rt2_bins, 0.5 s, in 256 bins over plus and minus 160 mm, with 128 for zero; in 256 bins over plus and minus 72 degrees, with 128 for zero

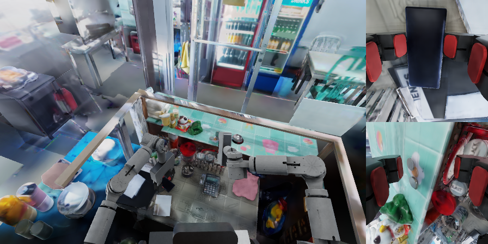R 677 -197 257, 68 -5 -73, -72 8 -69, 106. L 519 160 16, 0 0 -100, -77 64 0, 50. Camera -79 59 1241, 70 -2 -71, -2 -100 1

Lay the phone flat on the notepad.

0 128 128 128 128 128 128 0 92 129 165 130 127 125 160
